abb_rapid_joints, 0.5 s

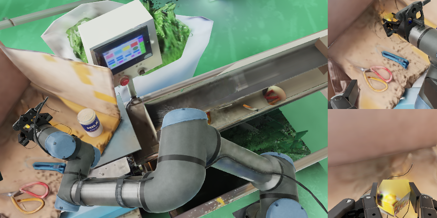R joints -30 -142 -72 0 67 13, 659 351 211, 72 47 -52, 55 -83 2, 44. L joints -46 -54 -110 -85 70 40, 377 382 473, 48 -3 -88, -2 -100 2, 88. Camera 87 31 1062, 44 -19 -88, -39 -92 0
T_ROB_R: MoveAbsJ [-29.5,-141.7,-72.0,-0.3,66.8,13.1], vmax, fine, tool0;
T_ROB_R: g_MoveTo 44.3;
T_ROB_L: MoveAbsJ [-46.2,-54.2,-110.2,-85.3,69.7,40.4], vmax, fine, tool0;
T_ROB_L: g_MoveTo 87.6;

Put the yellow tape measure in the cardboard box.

T_ROB_R: MoveAbsJ [-29.7,-148.0,-68.1,2.7,67.2,12.3], vmax, fine, tool0;
T_ROB_R: g_MoveTo 3.6;
